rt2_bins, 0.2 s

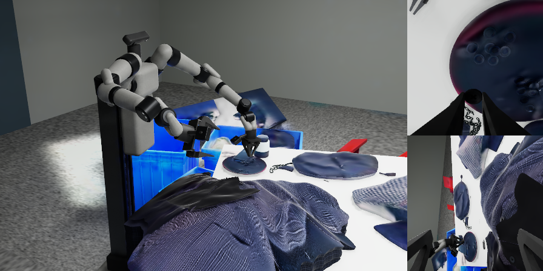R 506 -425 432, 68 61 -41, -4 -53 -85, 89. L 464 273 110, 1 -1 -100, -76 66 -2, 18. Camera 923 -1648 927, -33 88 -34, 94 35 0

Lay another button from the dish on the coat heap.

0 128 128 128 128 128 128 3 126 103 153 126 125 128 210
